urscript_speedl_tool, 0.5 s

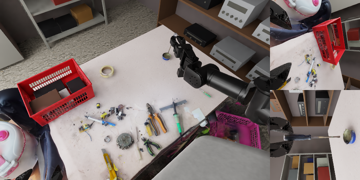R 235 600 779, -13 14 98, -99 -2 -13, 20. L -335 660 101, -10 59 80, 99 -2 14, 92. Camera 823, 0 83 56, 100 0 0

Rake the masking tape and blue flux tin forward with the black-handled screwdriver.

speedl(in_tool([0.004, 0.002, -0.001, -0.01, -0.01, -0.02]), a=5) # right
rq_move(255) # right
speedl(in_tool([0.000, 0.000, 0.000, 0.00, 0.00, 0.00]), a=5) # left
rq_move(0) # left
